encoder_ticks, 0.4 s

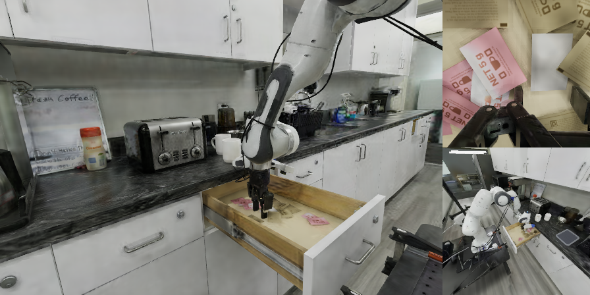R joints -8 42 3 -117 -4 159 -76, 570 -44 -145, -1 0 -100, -95 30 1, 55. Camera 88 477 248, 78 -59 -21, -61 -79 -5
1957,2524,2087,713,2003,3862,1187,55

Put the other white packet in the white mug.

1925,2522,2093,702,2002,3857,1159,50
